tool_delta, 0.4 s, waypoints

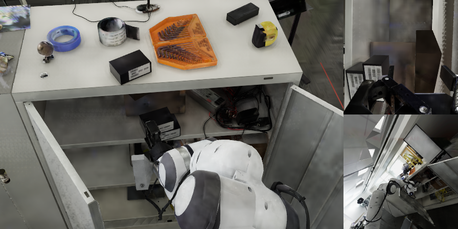R -78 999 819, -40 15 90, -4 -99 15, 77. Camera 855, 0 75 66, 100 0 0

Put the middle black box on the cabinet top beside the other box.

R483406522489481501501
